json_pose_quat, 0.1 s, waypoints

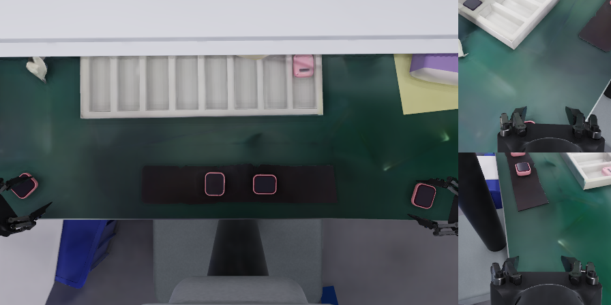R 158 -366 51, 14 60 -79, 98 -22 0, 72. L 177 412 58, 28 -38 -88, -81 -59 -1, 67. Camera 301 -2 967, -5 2 -100, -1 -100 -2
{"right": {"position": [0.158, -0.366, 0.051], "rotation": [0.204, -0.739, -0.589, -0.256], "gripper": 0.072}, "left": {"position": [0.177, 0.412, 0.058], "rotation": [0.109, 0.863, -0.442, 0.221], "gripper": 0.067}}

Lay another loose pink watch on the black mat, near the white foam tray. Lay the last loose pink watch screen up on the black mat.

{"right": {"position": [0.156, -0.389, 0.050], "rotation": [0.205, -0.736, -0.594, -0.253], "gripper": 0.073}, "left": {"position": [0.174, 0.439, 0.056], "rotation": [0.103, 0.874, -0.421, 0.220]}}
